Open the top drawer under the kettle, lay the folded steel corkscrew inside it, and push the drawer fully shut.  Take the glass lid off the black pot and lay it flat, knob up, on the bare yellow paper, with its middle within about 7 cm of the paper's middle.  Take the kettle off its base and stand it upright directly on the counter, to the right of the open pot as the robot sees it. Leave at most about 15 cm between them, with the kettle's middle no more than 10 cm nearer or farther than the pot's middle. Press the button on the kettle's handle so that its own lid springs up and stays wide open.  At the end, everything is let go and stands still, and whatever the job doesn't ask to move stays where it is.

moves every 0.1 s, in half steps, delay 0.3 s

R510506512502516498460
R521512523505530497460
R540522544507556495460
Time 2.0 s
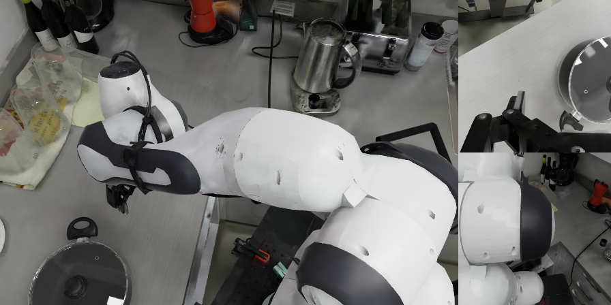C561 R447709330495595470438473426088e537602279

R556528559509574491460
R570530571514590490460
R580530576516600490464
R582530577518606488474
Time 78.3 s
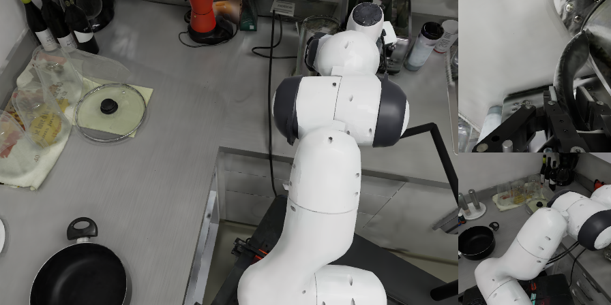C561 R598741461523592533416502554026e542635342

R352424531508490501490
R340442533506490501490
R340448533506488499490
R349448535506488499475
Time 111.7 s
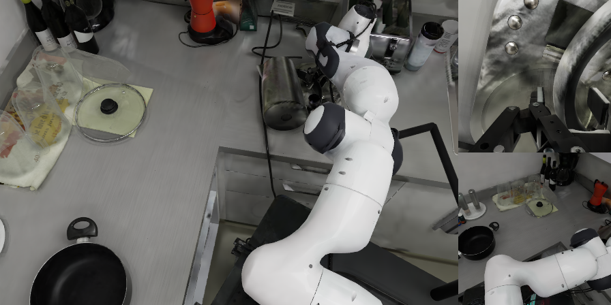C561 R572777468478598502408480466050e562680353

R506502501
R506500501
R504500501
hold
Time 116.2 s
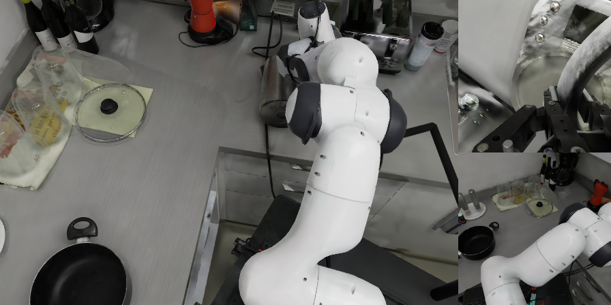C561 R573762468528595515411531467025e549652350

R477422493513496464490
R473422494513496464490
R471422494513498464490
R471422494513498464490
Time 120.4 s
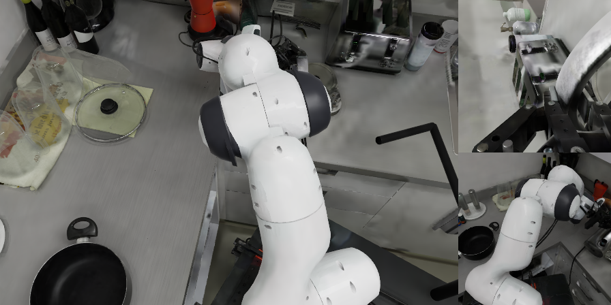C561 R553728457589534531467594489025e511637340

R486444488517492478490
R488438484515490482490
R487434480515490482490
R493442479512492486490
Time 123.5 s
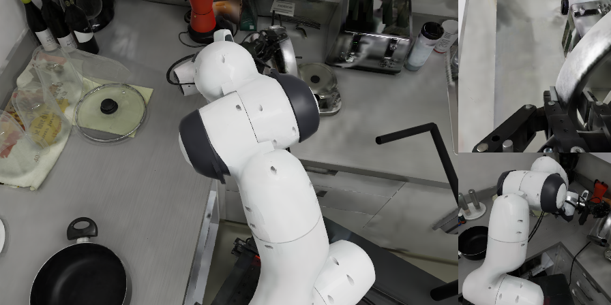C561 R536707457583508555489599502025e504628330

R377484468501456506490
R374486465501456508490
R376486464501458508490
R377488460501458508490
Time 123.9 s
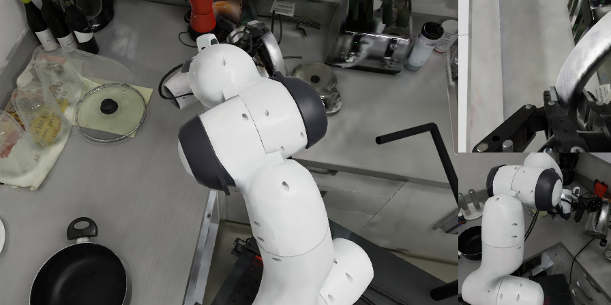C561 R521702456570506571489599502025e505621323

R377488458501460506490
R376492449501460506490
R375494445501462508490
R376498437501464508490
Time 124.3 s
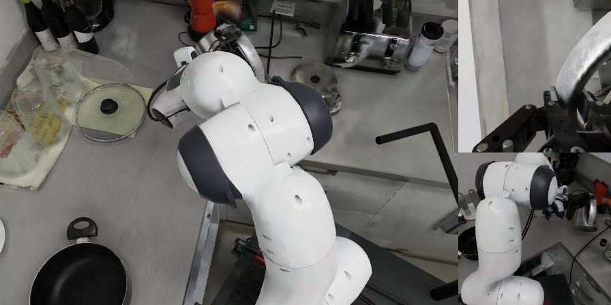C561 R502700452552505585488599502025e506617317

R378498434501464508490
R379500432501466508490
R381498430501466508490
R383498428501468508490
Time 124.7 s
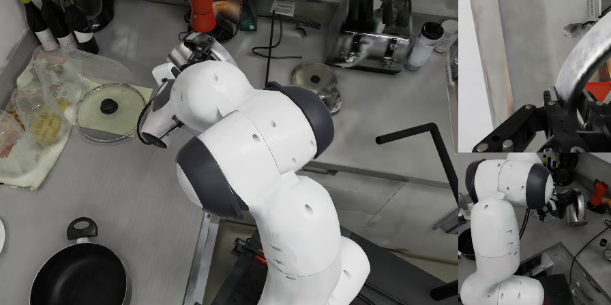C561 R482700445534504594486599501025e506615312

R385496429501468508490
R390498425501470508490
R392498422501472508490
R403498419501476508490
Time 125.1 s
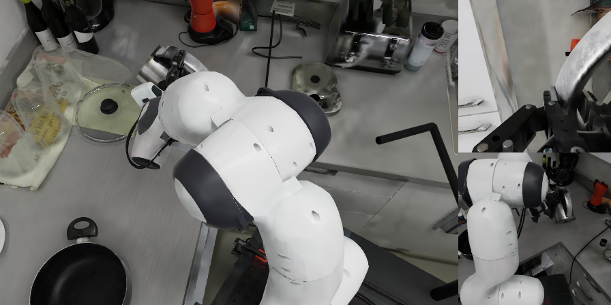C561 R462702435516504599484599499025e505613308

R413498419503478508490
R421500418503480507490
R429500419501482506490
R434502415501484508490
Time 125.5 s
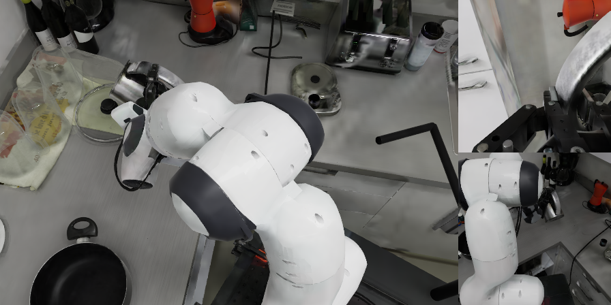C561 R445704424500504600483598496025e503613306

R436502414501484508490
R436502412501486508490
R436502412499486508490
R438504412499486508490
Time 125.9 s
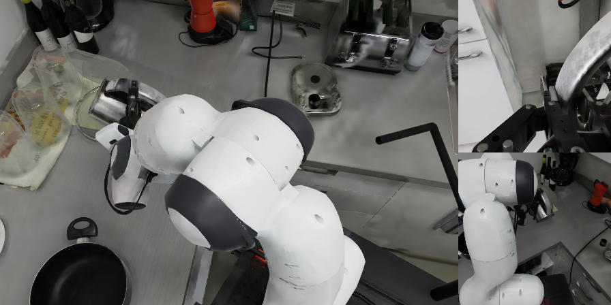C561 R432706412489503599482598495025e501613303

R438504412499486508490
R440506412499488508490
R440508414499488508490
R438512414499488508490
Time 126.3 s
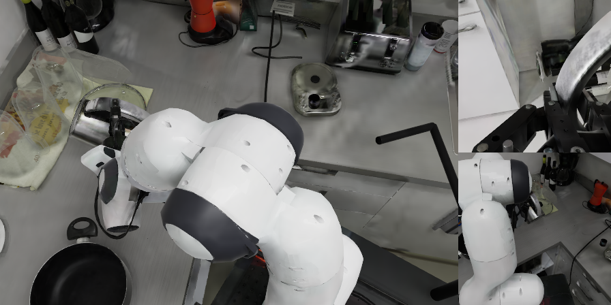C561 R421708399480502598481598494025e499613300

R438516416499490508490
R437520418499490508490
R437522418497490508490
R439522422497490506490
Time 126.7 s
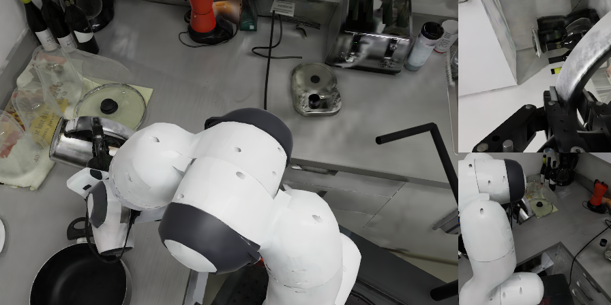C561 R410710385470501595480598492025e497613298

R440520429497492506490
R458512455497498506490
R475506480497502506490
R490502501495506505490
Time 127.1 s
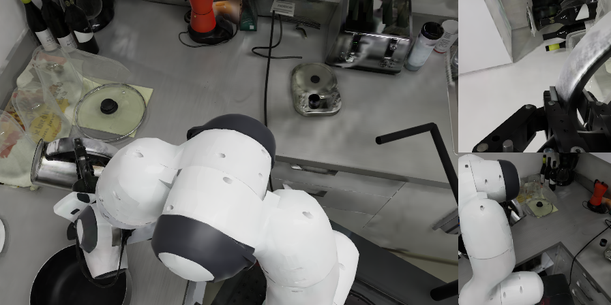C561 R401712372462500592479597491025e493614296

R499500510495508505490
R501500510495508505490
R501502510495508505490
R501502508495506503490
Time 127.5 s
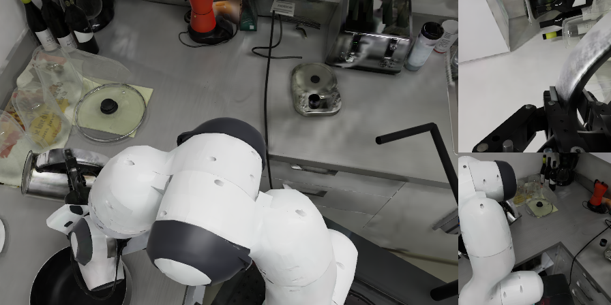C561 R396714366458500591479597491025e491615296

R501504506498506502490
R500504502
hold
hold
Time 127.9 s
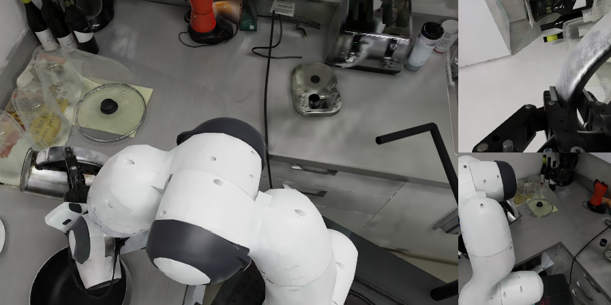C561 R397713368460500592477597490025e491615296

hold
hold
hold
hold
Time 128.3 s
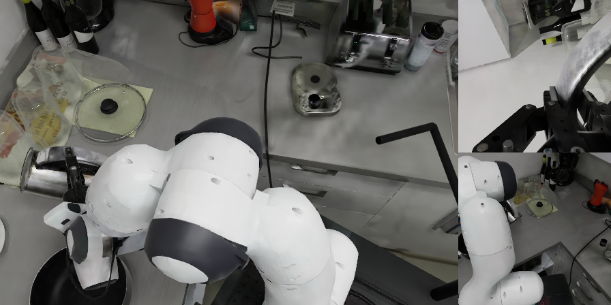C561 R396714368462501592477597490025e490616296

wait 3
R508510499500500502490
R514524500497502504490
R520536499497502508490
R524544500495502509490
R529542498496502512490
R531538498496502514490
R535528497498500516490
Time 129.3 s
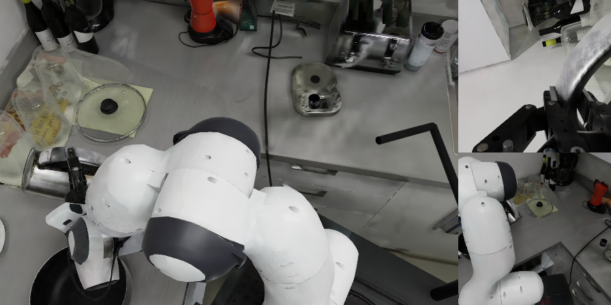C561 R398716368463501593476596490025e489617297

R535520497497500518490
R543514498497498520490
R549510497498496524490
R555508498498496526490
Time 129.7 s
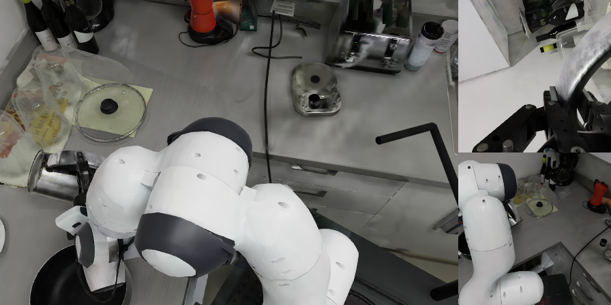C561 R401721369465500594471595489025e487619299

R557508496498494528490
R557510494498494530490
R559510495500492530490
R559512495499492532490
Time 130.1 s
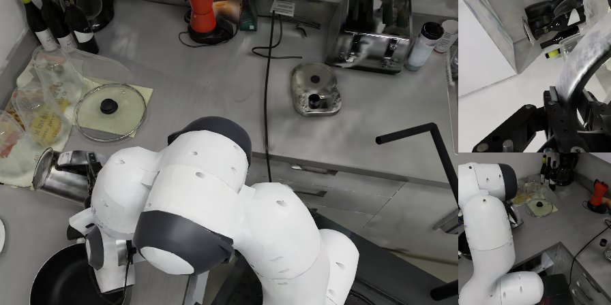C561 R408723369467498594461591489025e487619299

R559516495499492532490
R559518497497492532490
R557522496497492532490
R557524496495494532490
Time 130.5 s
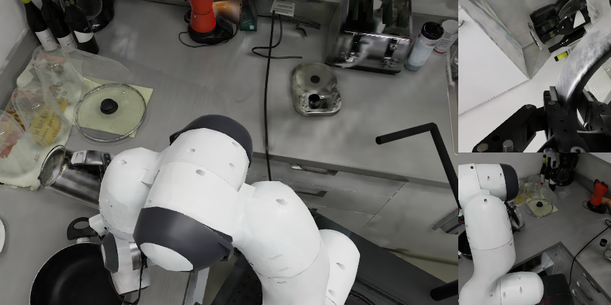C561 R416725370468493594449586489025e487620300

R557526496493496531490
R555530496493496531490
R555532496491498531490
R555534496491500531490
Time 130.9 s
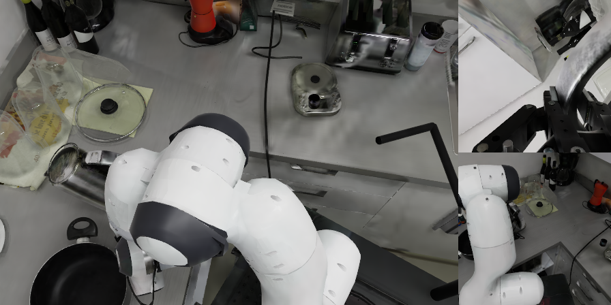C561 R425727370469489594438578489025e485622302

R555536494489500531490
R555538494487502531490
R557540494486504528490
R555540494486504528490
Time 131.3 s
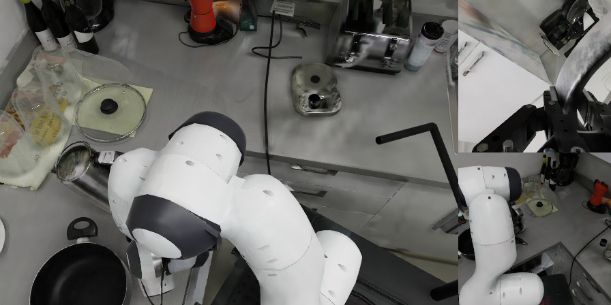C561 R431731371471487595429569487025e484624305

R554540492486504526490
R552540491486504524490
R550540491486504524490
R548540491487504522490
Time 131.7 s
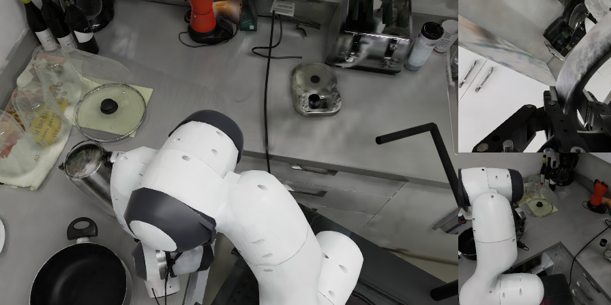C561 R437735372475488596421560486025e483626308

R546542491487502522490
R544542488487502520490
R542542488487502520490
R540542488487502518490e501520533
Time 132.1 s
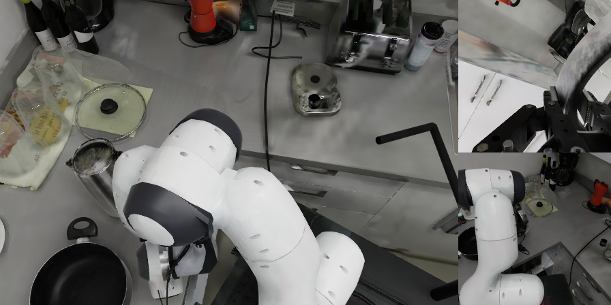C561 R442738372478490597415551486025e482628310

R538544487487502518490e505522537
R540544488487500518490
R540546490487500518490
R532542489488498512490
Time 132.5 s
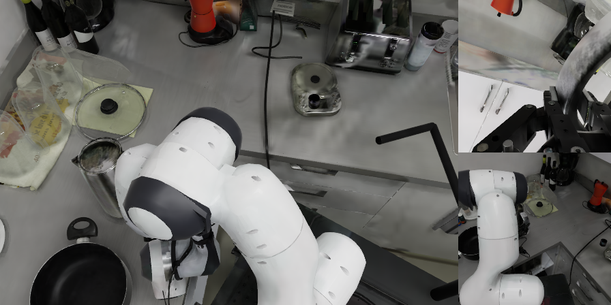C561 R445741372481491598411544486025e482630312

R526536488491498509490e502516525
R520532487491496505490e503512521
R520532489491496505490
R518530488491496505490
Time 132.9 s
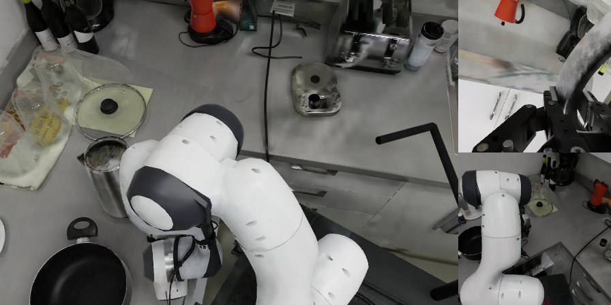C561 R448743372483492598408538487025e482632316

R518530488492496503490
R516528490492496503490
R511524492494496501490
R507520495
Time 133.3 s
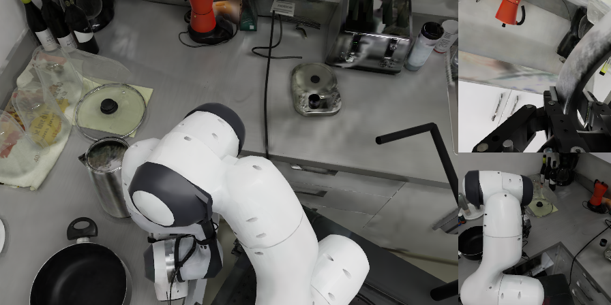C561 R449744372483492598408536487025e483633317

R502516498
R500512500
R500512500
R500512500
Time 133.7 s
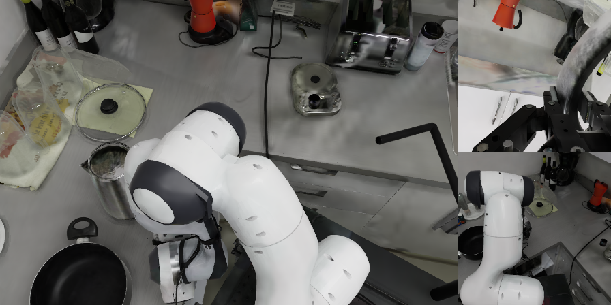C561 R450746371481494598408535484025e483633318

R500512502
R500512502
R500510502
R500510502
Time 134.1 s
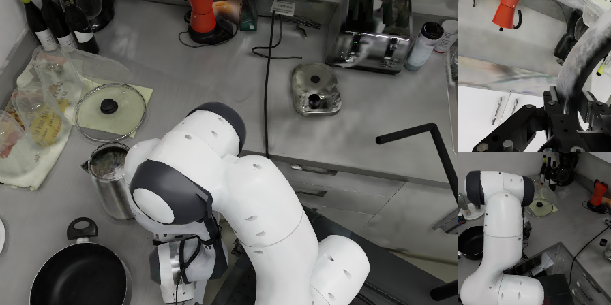C561 R450746371481494598408535484025e483633318

R500510502
R500510502
R500510502
R500510502496502499522
R500510502496502499522
R500510502496502497522
R500498502500502498514
R500490500504500499505
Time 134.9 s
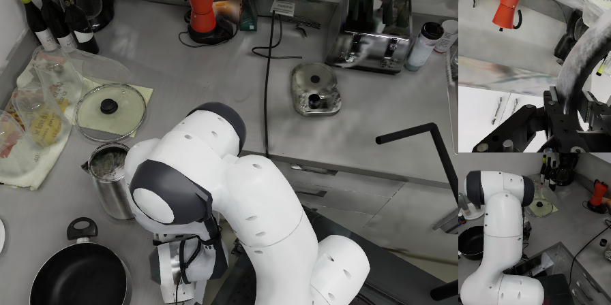C561 R450747371481495598408535484029e483633318

R498486500
R498486498
R498486498
R498486498
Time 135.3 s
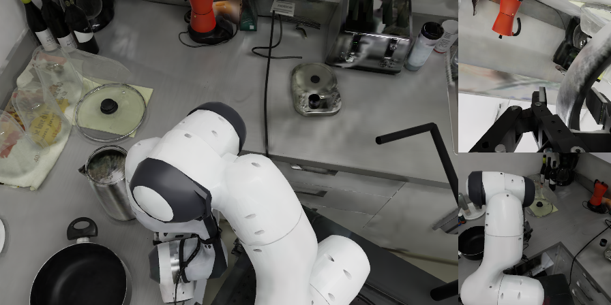C561 R451749371482497598408535484047e483634319

R498488498
R498490498
R499494496
R504492474
R509490453
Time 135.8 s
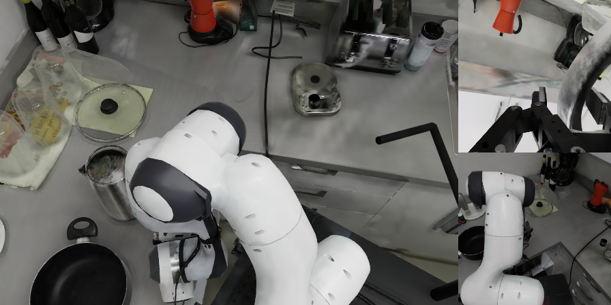C561 R450748371482496598407534484047e483634319

R516486434
R520484422e503496496
R525456429e525468492
R528432444
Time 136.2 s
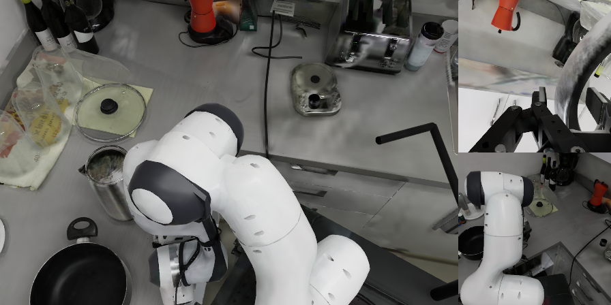C561 R450747368481495598408536484047e482634318

R531414470487514506460
R528400490478522511460
R519404507465532517460
R514410518459536520466
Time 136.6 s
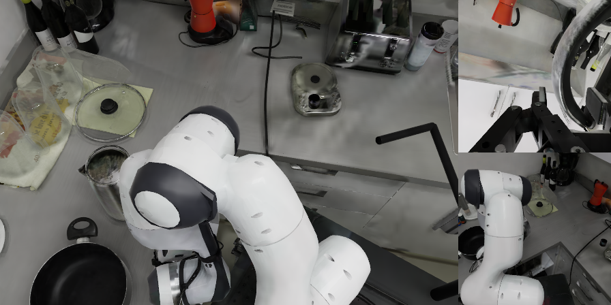C561 R451743357480495598408535483045e484630315

R511418524456538522476e637384350
R506424525456538524486e620410344
R502432525456538524495
R499434522454540526500
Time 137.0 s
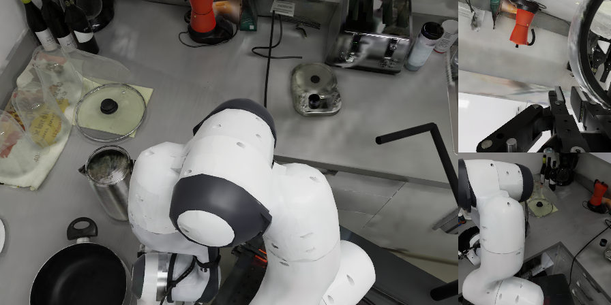C561 R453732357496512599404526493010e498615303

R495440519450536523500
R493444521448532523500
R495454523444526520500
R495462523441520518500
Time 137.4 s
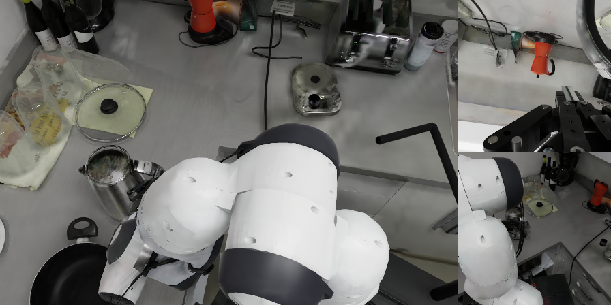C561 R453724360513535593402516508000e513604284

R495472521437514515500
R493476521435510515500
R491480519435508513500
R489482517435506513500
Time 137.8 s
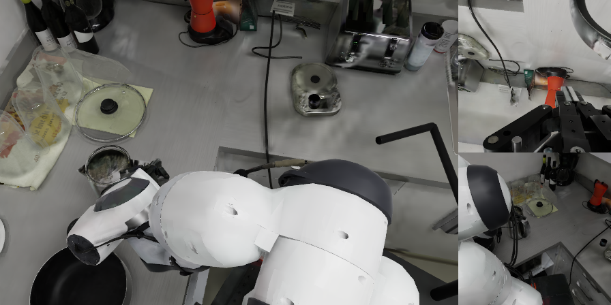C561 R453717362521561576402512518000e521602272

R486486514435502517500
R482492514437500519500
R480508511443494530500
R477524507452488537500
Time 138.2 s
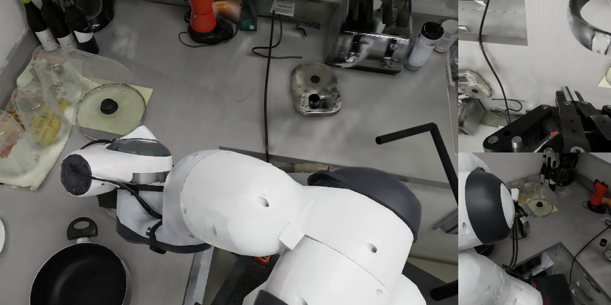C561 R454714365521583551403512519000e525602271

R475538504463482547500
R478546501470480552500
R482552497476478555500
R486552496477478557500
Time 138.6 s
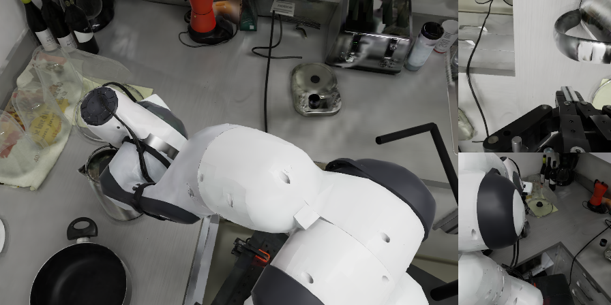C561 R451713366505596527401502512000e527602275

R488550496480480556500
R490548501482480556500
R489546504484482552500
R489544506485482548500
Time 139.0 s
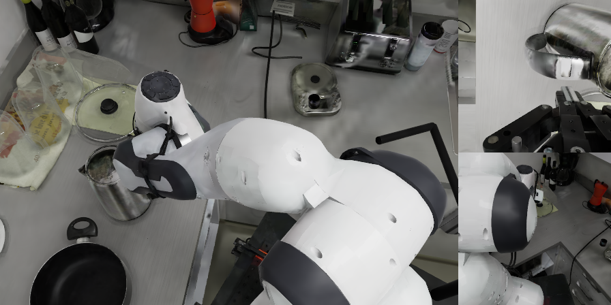C561 R448719366474596511403474501000e529601279

R491534509489490531500
R490520511493494517500
R486506512497500508500
R482502510497502506500
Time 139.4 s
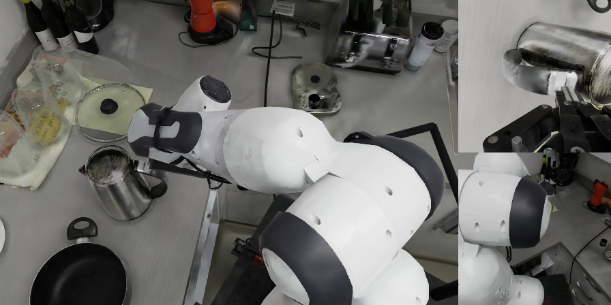C561 R448725364449586499414449495000e530602284

R487502508
R491504509
R497506510
R499506508
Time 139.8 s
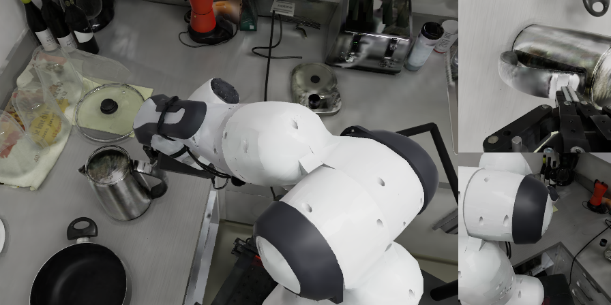C561 R447726365445584497417445493000e529602286

R499504506
hold
hold
hold
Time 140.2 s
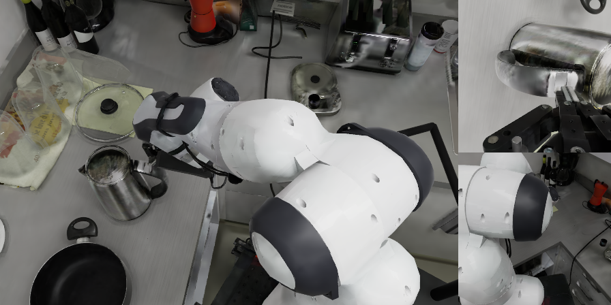C561 R446726366444583497417444495000e528602287

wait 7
R497508493
R492516489
R488524486
R488532486
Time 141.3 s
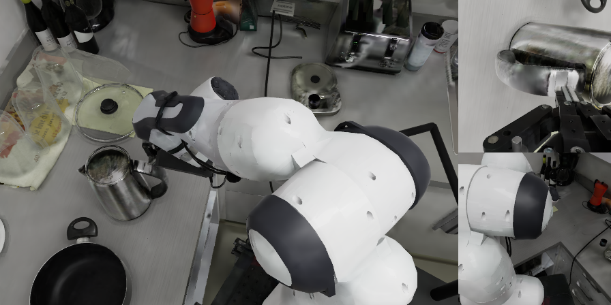C561 R446727366444583497417444495000e527602288

R491532491
R495532495
R496528501
R495526505
